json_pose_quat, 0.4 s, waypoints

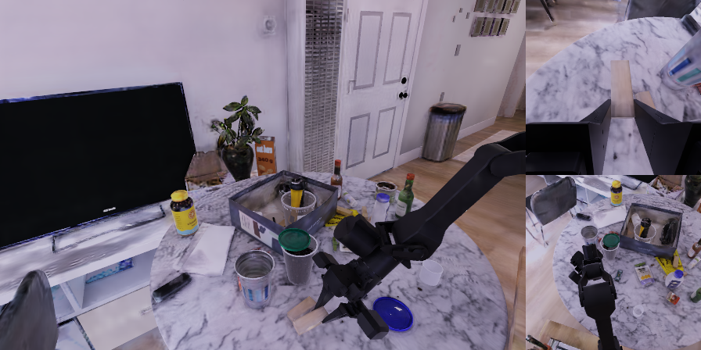R 357 283 77, 36 58 -73, 92 -36 17, 22. Camera 171 609 582, 66 -62 -43, -70 -71 -5
{"arm": {"position": [0.357, 0.283, 0.077], "rotation": [0.137, -0.749, -0.551, -0.343], "gripper": 0.022}}

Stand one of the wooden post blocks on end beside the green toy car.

{"arm": {"position": [0.358, 0.281, 0.077], "rotation": [-0.041, -0.421, -0.828, -0.368], "gripper": 0.017}}
